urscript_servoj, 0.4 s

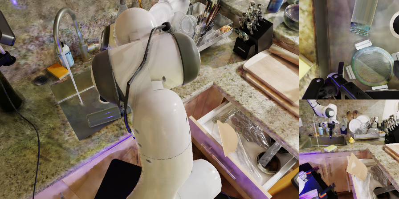R joints 45 21 -16 -113 19 129 52, 495 325 229, -12 10 -99, 58 81 1, 80. Camera -158 12 1023, 58 19 -79, 31 -95 0
servoj([0.7889, 0.3612, -0.2733, -1.9796, 0.3296, 2.2530, 0.9097])
rq_move(26)

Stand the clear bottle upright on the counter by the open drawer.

servoj([0.8530, 0.3759, -0.2285, -2.0731, 0.4347, 2.3831, 1.1403])
rq_move(10)
